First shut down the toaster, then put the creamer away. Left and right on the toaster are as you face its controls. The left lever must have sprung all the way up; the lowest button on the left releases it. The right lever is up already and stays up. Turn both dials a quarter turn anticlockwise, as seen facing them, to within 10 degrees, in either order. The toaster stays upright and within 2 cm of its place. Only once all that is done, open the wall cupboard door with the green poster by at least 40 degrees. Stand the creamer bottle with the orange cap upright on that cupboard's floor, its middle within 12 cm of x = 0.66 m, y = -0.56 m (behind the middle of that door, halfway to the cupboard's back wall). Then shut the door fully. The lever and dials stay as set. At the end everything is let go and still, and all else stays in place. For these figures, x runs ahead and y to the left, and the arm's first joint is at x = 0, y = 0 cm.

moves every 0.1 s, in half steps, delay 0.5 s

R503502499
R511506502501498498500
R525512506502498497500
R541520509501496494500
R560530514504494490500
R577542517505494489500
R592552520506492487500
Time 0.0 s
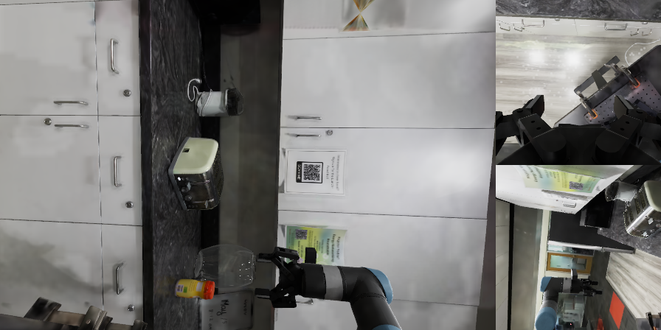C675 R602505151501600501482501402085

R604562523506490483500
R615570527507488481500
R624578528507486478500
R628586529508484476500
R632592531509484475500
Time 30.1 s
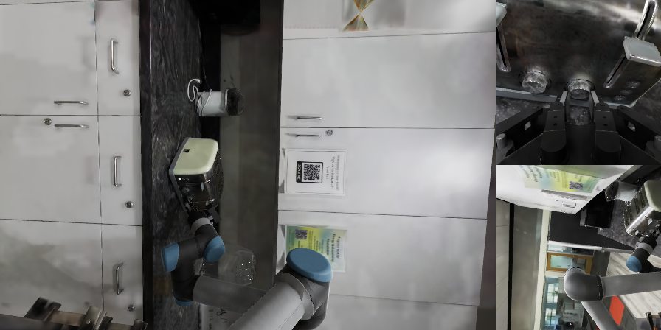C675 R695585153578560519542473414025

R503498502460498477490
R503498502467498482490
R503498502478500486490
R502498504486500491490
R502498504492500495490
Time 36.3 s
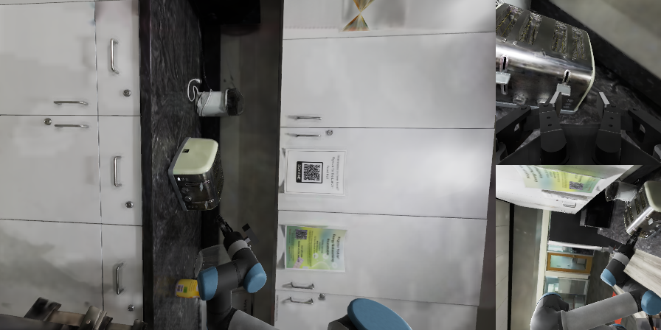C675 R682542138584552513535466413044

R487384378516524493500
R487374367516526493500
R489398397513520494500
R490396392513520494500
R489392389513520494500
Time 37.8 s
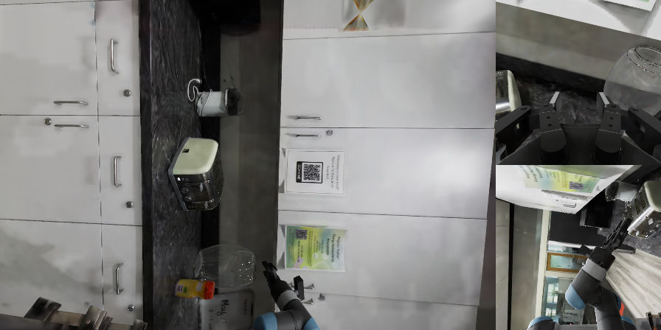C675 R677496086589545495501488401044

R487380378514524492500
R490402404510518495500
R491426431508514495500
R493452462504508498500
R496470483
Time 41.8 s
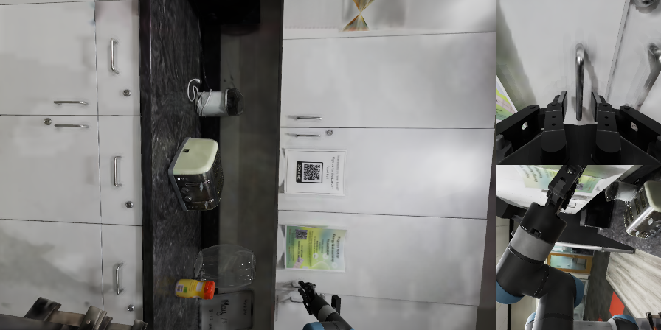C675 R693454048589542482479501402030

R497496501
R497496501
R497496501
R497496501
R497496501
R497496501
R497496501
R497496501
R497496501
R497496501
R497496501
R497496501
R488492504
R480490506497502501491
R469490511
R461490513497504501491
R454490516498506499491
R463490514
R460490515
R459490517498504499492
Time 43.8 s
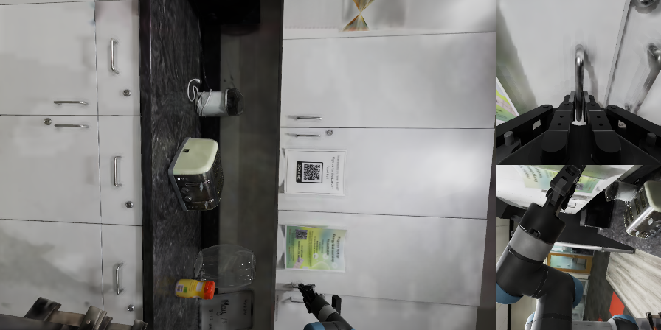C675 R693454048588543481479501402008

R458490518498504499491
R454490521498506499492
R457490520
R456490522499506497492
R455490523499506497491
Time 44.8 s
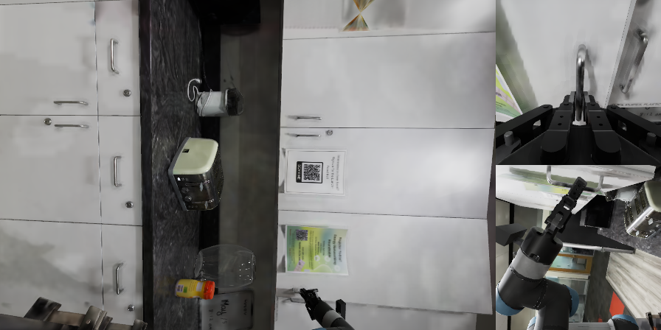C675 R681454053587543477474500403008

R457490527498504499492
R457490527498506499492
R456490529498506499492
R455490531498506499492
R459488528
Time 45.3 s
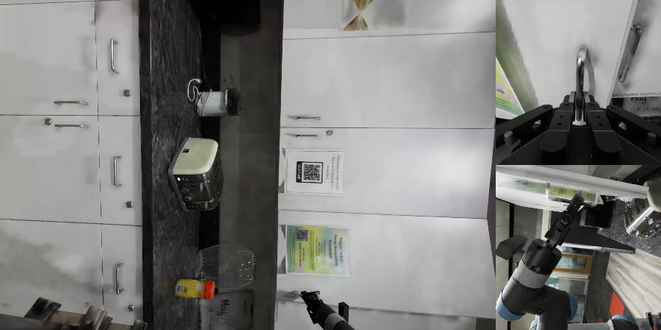C675 R675454056587543474471500404008

R459488531499506497492
R459490531499506497492
R458488533499506497492
R458488533499506497492
R459488536498506499492
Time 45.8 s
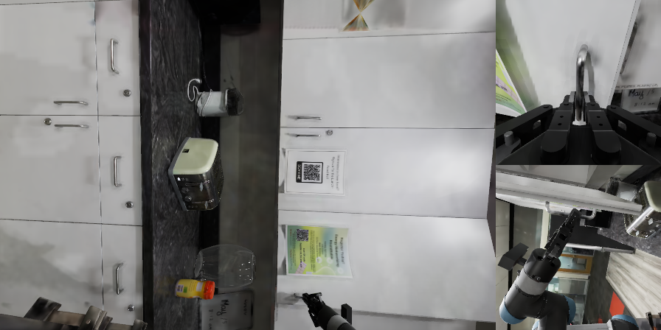C675 R669454060586543472469500405008

R459490536497506498492
R468490529
R466488531
R466488531499504497492
R464488534
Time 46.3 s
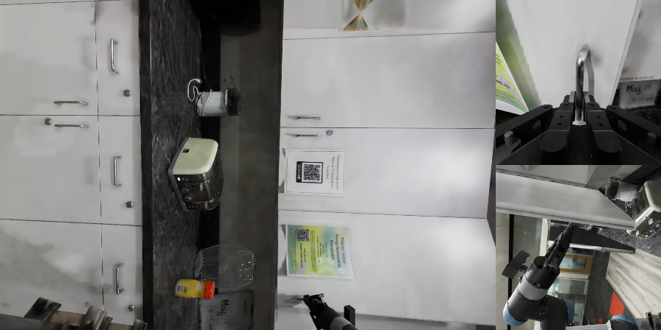C675 R664454064585543470466500406008

R463488536499506497492
R464490539499506497492
R463490540497506498492
R470490533
R470488533498504499514
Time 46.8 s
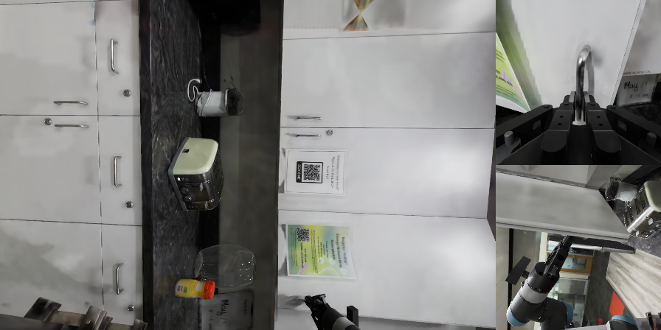C675 R659454068584543467464500407008

R470488536499504497506
R469490537499504497506
R467490541499504497506
R467492541499506497500
R468494544
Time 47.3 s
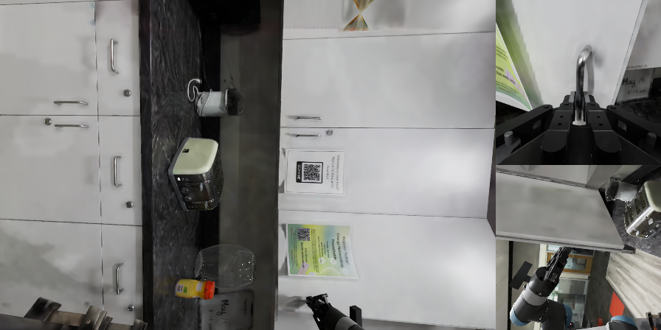C675 R654454073583543465461500408008

R468494544498506499500
R474494538
R476494539
R476496539500504500500
R475496543
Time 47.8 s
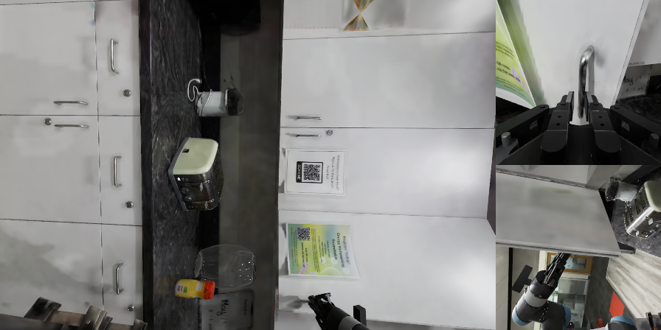C675 R650453078582543463459500409014

R474496545501504498500
R475496548
R474496550499504497500
R475496551
R481496542
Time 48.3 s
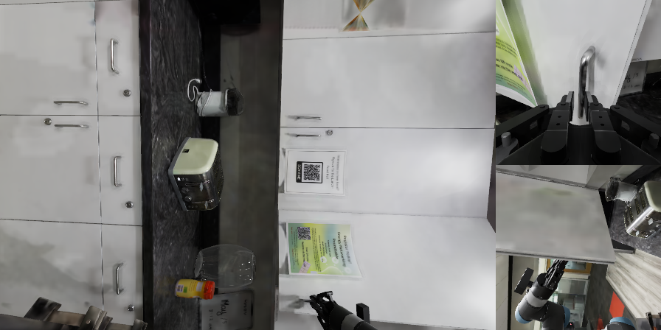C675 R646453083581543460456499410014

R481496542501502498500
R481496545
R482496548501504498500
R481496552
R481496552
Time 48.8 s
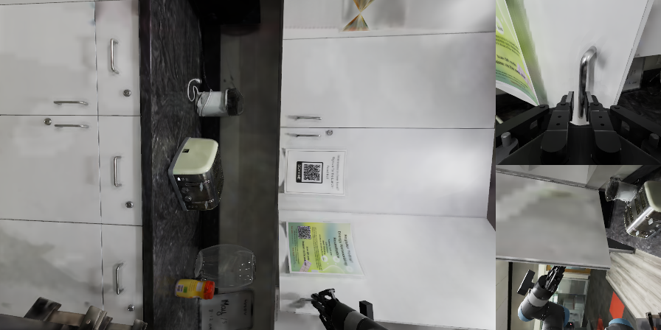C675 R642453089580543457453499412014

R480496554501502498500
R482496555501502498500
R486496545
R487496546501502498500
R490496546
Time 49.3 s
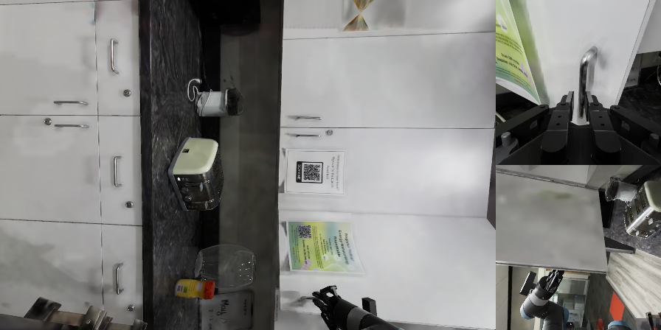C675 R639453095579543455451499413014

R490496546500502500500
R492496547500502500500
R493496545
R494496543501502498500
R500500500500500500500
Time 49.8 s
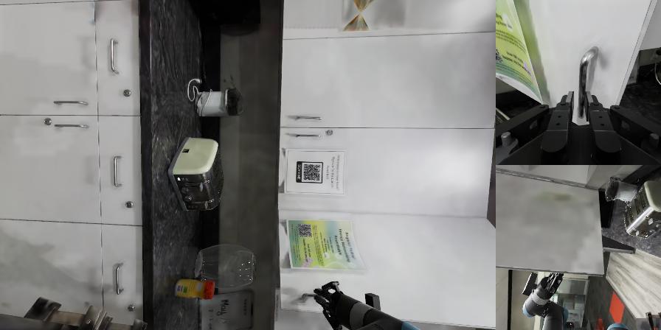C675 R636453101578542453449499414014

hold
R501500491
R501500491
R499500494
hold
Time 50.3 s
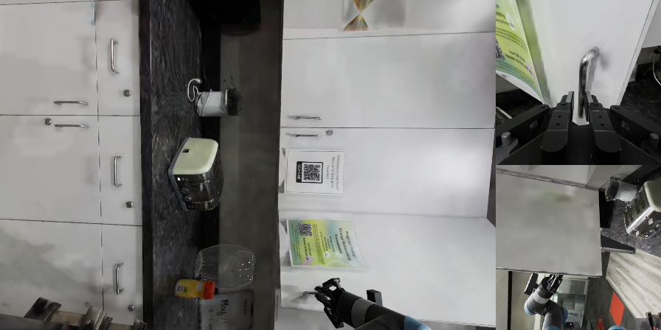C675 R635453105577542452447499415014

hold
R498500499500500500506
R498500499500500500506
R498500499500500500506
R500500500500500500506
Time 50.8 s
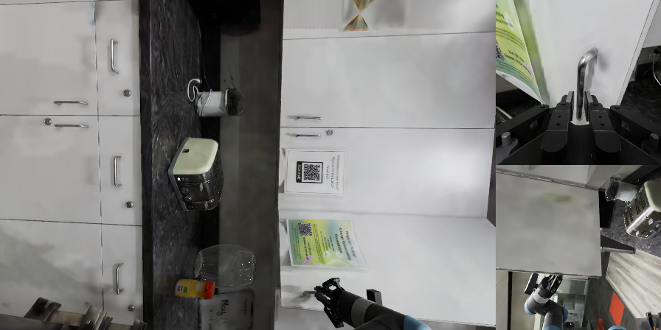C675 R635453105577543452447499415014

hold
hold
hold
hold
hold
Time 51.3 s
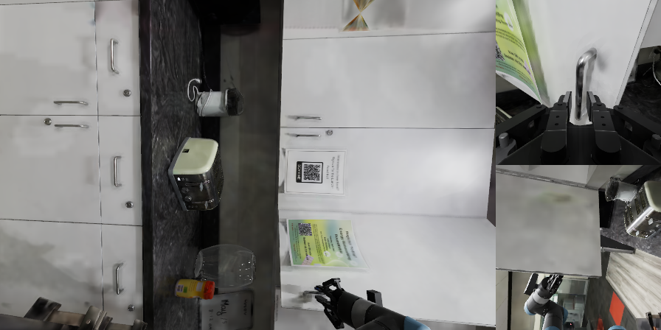C675 R635453105577542452447499415020

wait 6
R507498497501498498495
R511496493501496498495
R509496501501498498495
R505498508
R498498518
R493498526501502498500
R493498526
R492498528501504498500
R492498528
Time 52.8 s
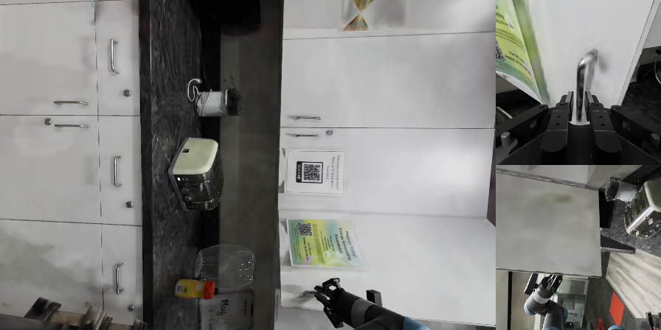C675 R635453105577542453448499414015

R492498528
R494498525
R495498523500502500500
R496498521
R496498521
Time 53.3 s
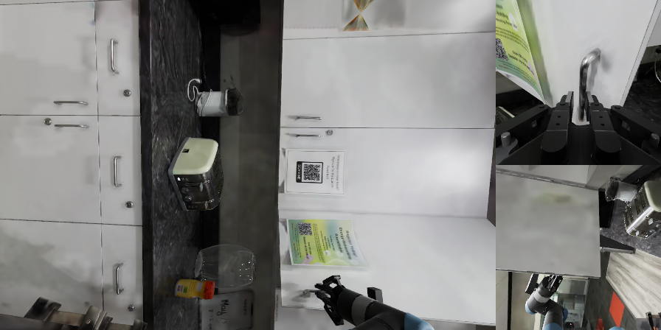C675 R635453108577542452447500415015

R496498521500502500500
R496498518
R498498515
R498498515
R499498513500502500500
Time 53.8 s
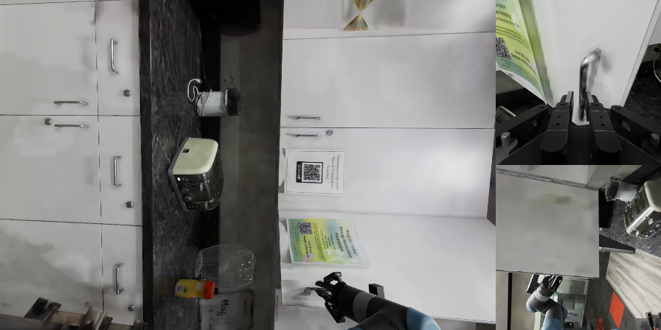C675 R634453112576542451446500416015

R499498513
R499498513
R497498512
R498498511
R498498511
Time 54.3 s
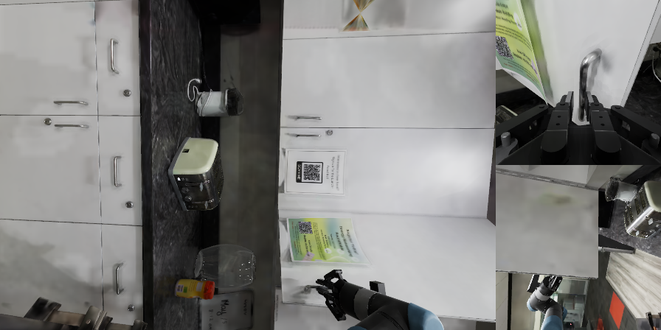C675 R633453114576542450445500416015

R499498509
R500498507
R500498507
R500498507500502500500
R499498509
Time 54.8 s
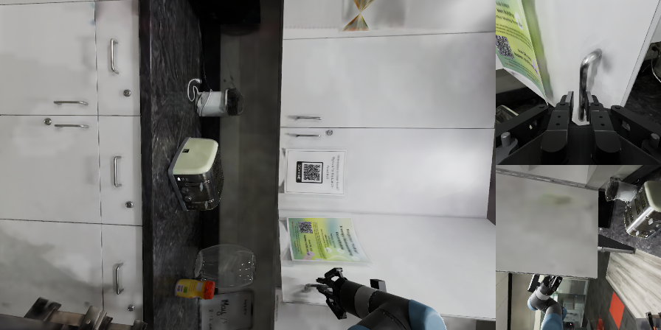C675 R633453116575542450445500417015

R499498509
R499498509
R499498509
R499498509
R500498507
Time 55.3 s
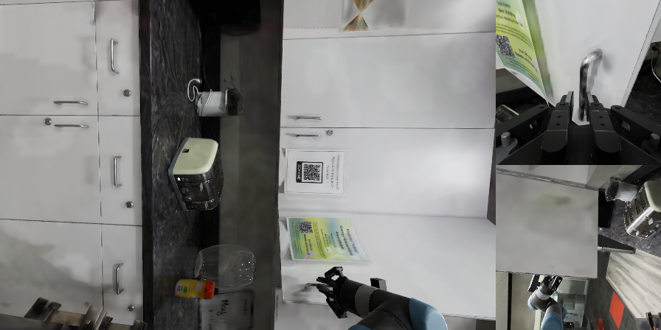C675 R632453117575542449444500417015

R501498506
R501498503
hold
hold
hold
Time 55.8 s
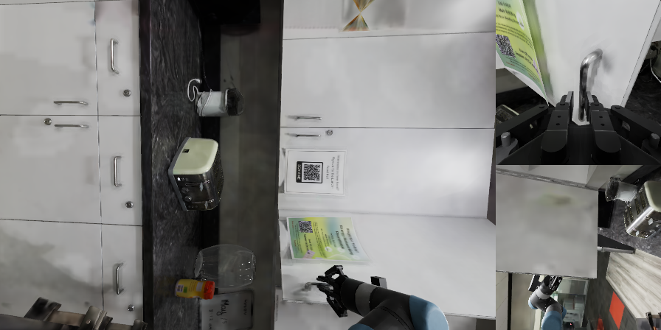C675 R632453118575542449444500417015

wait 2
R493490507500500500509
R484484514500500500509
R469474523500500500540
R456464532501500498540
R448458534501500498540
R444454536501500498540
R450460530501500498540
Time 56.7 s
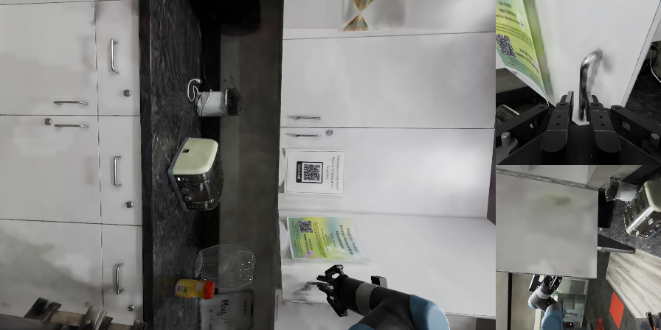C675 R632453118575542449444500417015

R458464526501500498533
R471474517500500500522
R480482509500500500521
R488488504500500500508
R492492502
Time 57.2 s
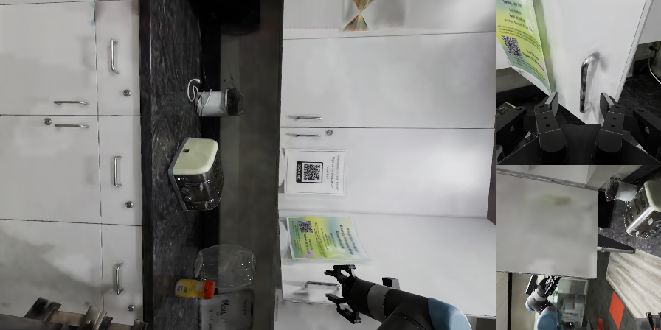C675 R626449123575542449444500417057

R496494500
R496494500
R497496498
R498496499
hold
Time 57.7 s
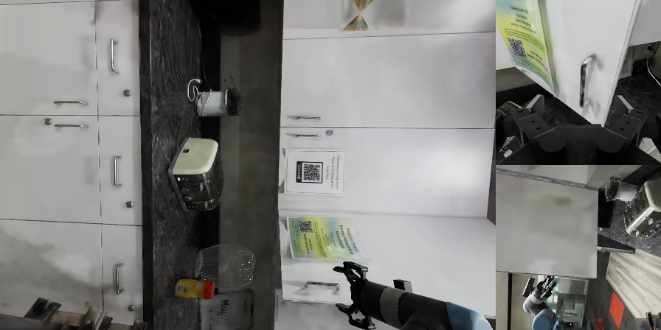C675 R623446126575543449444499417084

hold
hold
hold
hold
R504508500
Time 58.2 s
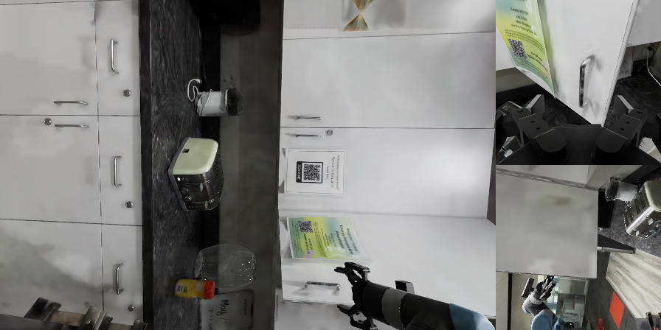C675 R622445126575542449444500417084

R514528504
R527558510
R543596515
R552634519498500499500
R555668518
R549694516
R536712511498500499500
R518720504
R499718497497502498500
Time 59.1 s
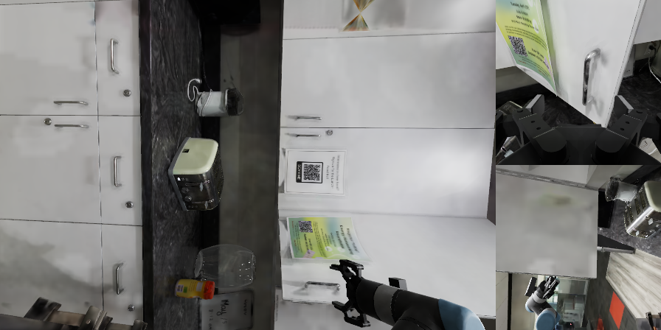C675 R624450127575542449444500417084

R480706490
R467686484
R457660482
R457630482
R462596486
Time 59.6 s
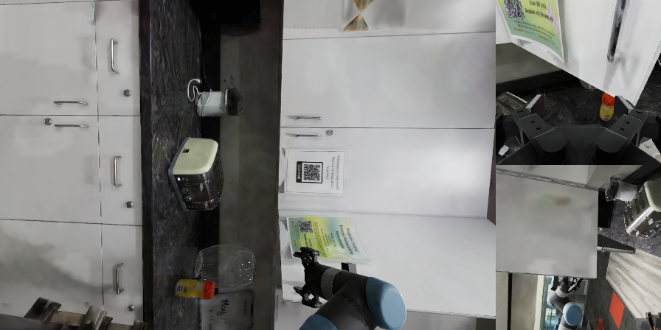C675 R631477129576541449444501417084

R473564490
R483538494
R490522496
R494514499
R496510500
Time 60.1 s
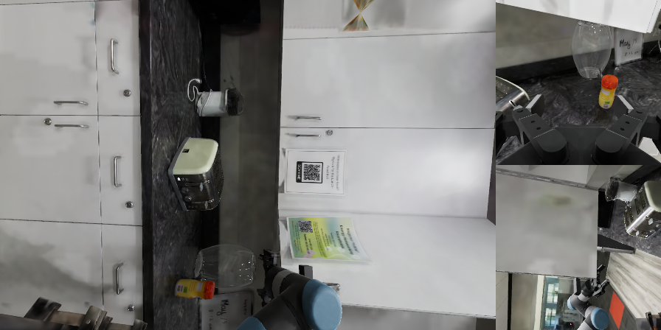C675 R627503127576539448443501418084

R497508501
R498506499
hold
hold
hold
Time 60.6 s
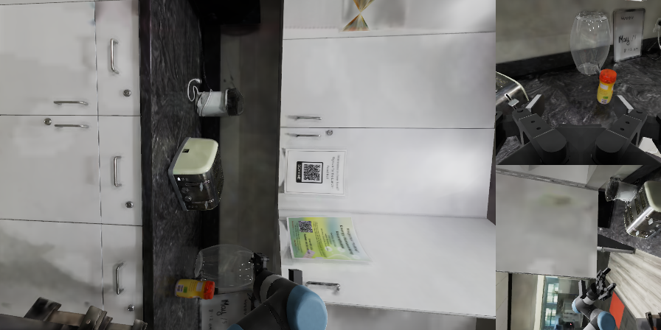C675 R625509126576539448443501418084

hold
hold
R503502499
R511510497501498503500
R526522493500496507500
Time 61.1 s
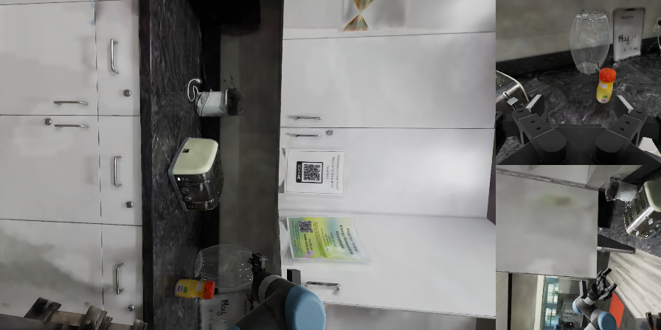C675 R625510126575540448443500418084

R542538486500494512500
R560556479500490519500
R575572471501488524500
R590588462504484528500
R602600451505482529500
R609608439507478530500
R613616425510474530500
R613618410512472526500
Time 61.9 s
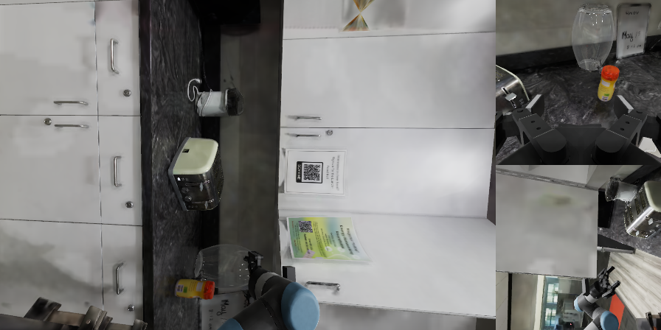C675 R629514125575543450445497416084

R610620397513470525500
R604618383516468520500
R596612374515466514500
R584606362516464508500
R573596354514464500500
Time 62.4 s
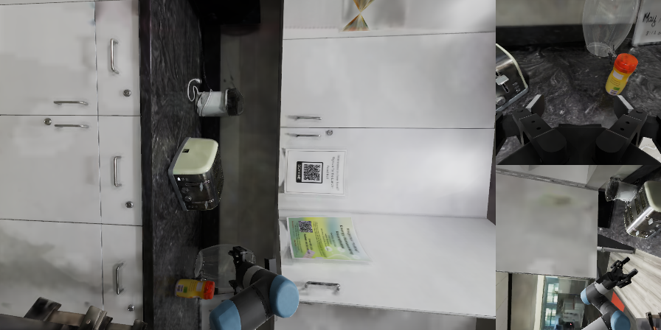C675 R644530117571556458455491411084

R557586349514464492500
R541574344511466486500
R525560343510468480500
R510548345506472475500
R496536351504474472500
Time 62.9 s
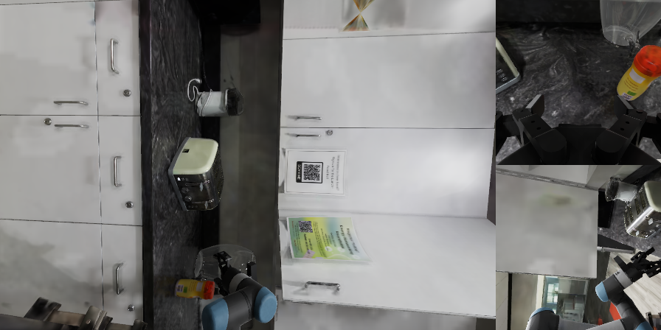C675 R659548100570567475472494404084

R485526358500478469500
R476518369499480468500
R468510381496484469500
R466506396495486471500
R465502412495490473500
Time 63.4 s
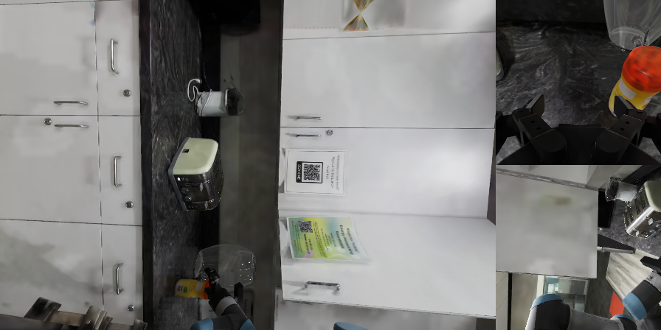C675 R665559078578563493489502401084

R469500429495492478500
R476498447496494483500
R485498467497496489500
R492498479497498493500
R496498488
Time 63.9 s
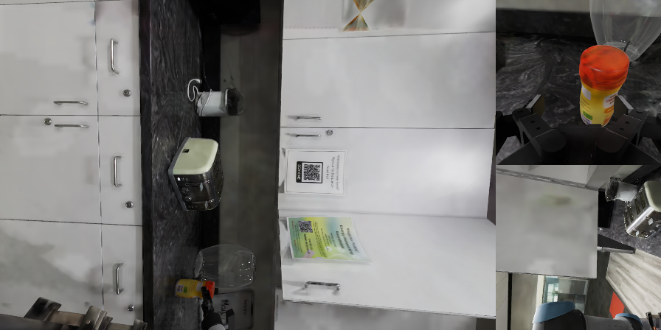C675 R661562059587550501500502400084

R498500492
R500500496
hold
hold
hold
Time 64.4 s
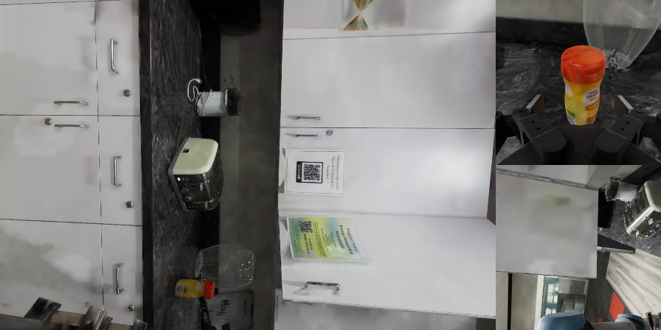C675 R658562052590543503503500400084

hold
hold
hold
hold
R510506499
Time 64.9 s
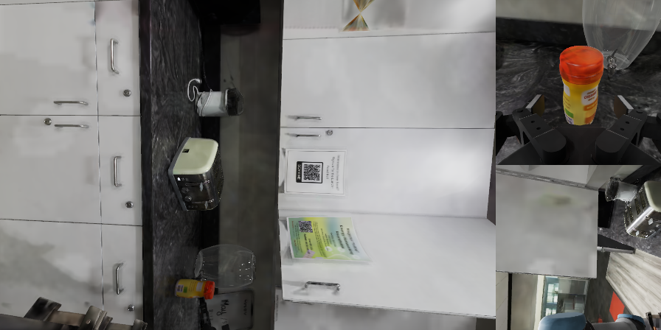C675 R658562051591542502503500400084

R520512498
R529518499
R536522499
R540524499
R542524500
R544526502
R542524500
R532520501
R531518503
R529516502
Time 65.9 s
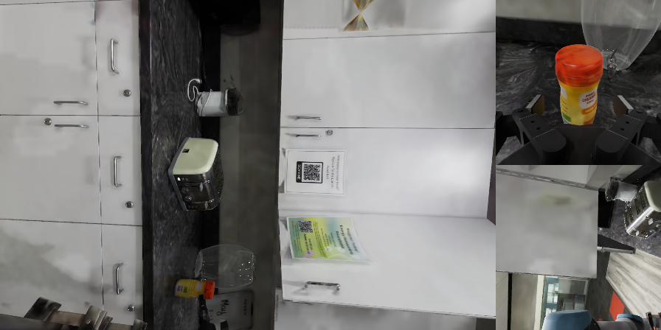C675 R662565051591542502503500400084

R531516503
R530514505
R528514504
R526512504
R524512503
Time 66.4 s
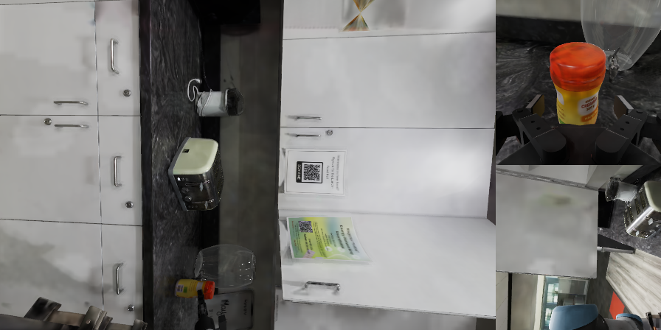C675 R668568050591542502503500400084

R521510504
R521510504
R518510504
R517508503
R514508504
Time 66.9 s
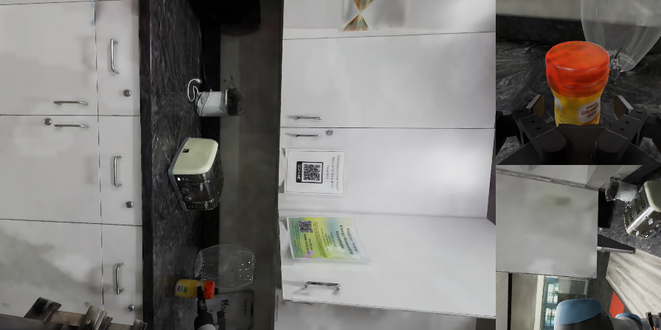C675 R672570050591542502503500400084

R514508504
R512506503
R512506503
R510506504
R510506504
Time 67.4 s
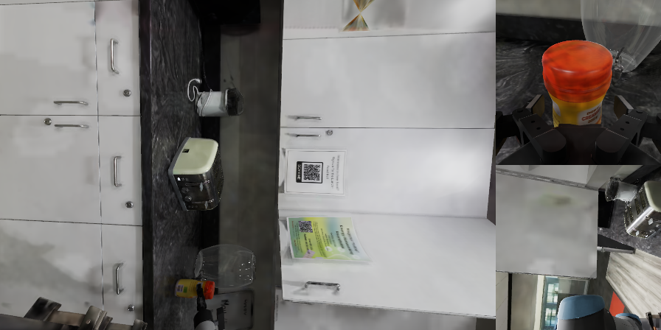C675 R675571050591542502503500400084

R510504504
R510504504
R510504504
R510504504
R510506504
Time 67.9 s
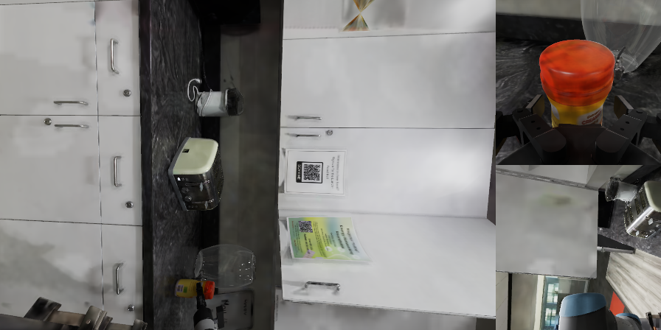C675 R676572050591542502503500400084

R510506504
R510506504
R508504503
R505504503502500501460
R505502503502500501460
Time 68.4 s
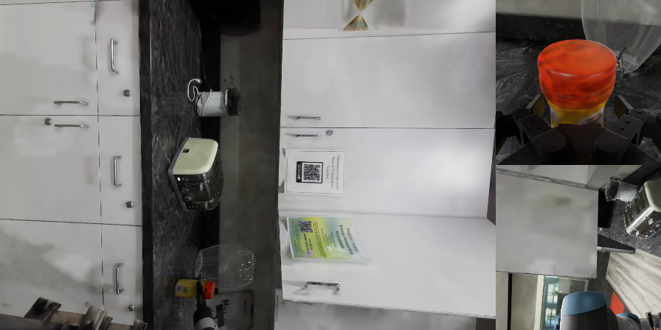C675 R677572050591542502503500400084

R502502504502500501460
R502502504
R501502503500500500460
R501502503500500500460
R501502503500500500460
